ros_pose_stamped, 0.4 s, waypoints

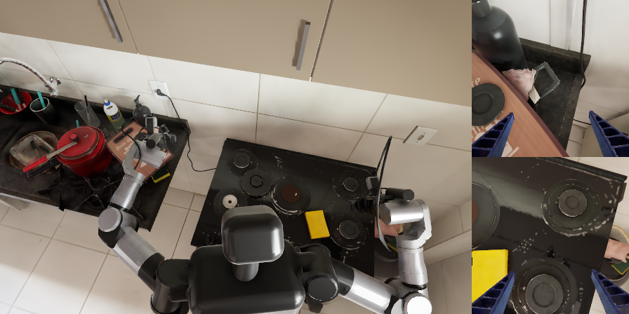R 251 -503 165, 53 0 -85, 0 -100 0, 86. L 662 305 182, 79 -1 -61, -1 -100 1, 87. Camera -141 22 1251, 52 -4 -85, -10 -99 -2
right_pose: {position: {x: 0.2513, y: -0.5032, z: 0.1653}, orientation: {x: 0.961, y: -0.002, z: 0.278, w: 0.001}}
right_gripper: {position: 0.0856}
left_pose: {position: {x: 0.6623, y: 0.3048, z: 0.1819}, orientation: {x: 0.897, y: 0.000, z: 0.441, w: 0.007}}
left_gripper: {position: 0.0866}

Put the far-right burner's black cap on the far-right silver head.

right_pose: {position: {x: 0.2496, y: -0.5041, z: 0.1645}, orientation: {x: 0.962, y: -0.002, z: 0.274, w: 0.003}}
right_gripper: {position: 0.0860}
left_pose: {position: {x: 0.6833, y: 0.4090, z: 0.1780}, orientation: {x: 0.888, y: 0.108, z: 0.444, w: -0.042}}
left_gripper: {position: 0.0857}
